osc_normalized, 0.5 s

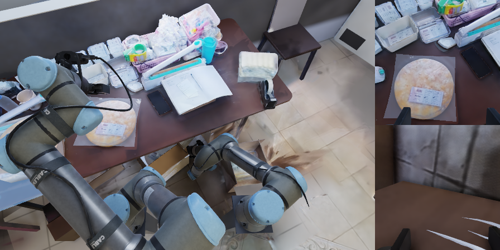R 557 26 -604, 33 52 -79, -65 -48 -59, 88. L 375 339 444, 51 1 -86, 0 -100 -1, 87. Camera -105 16 1074, 47 -1 -88, -3 -100 0

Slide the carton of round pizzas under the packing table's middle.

[-0.068, 0.036, 0.009, 0.010, -0.017, -0.043, -1.00, 0.000, 0.000, 0.000, 0.000, 0.000, 0.000, -0.99]
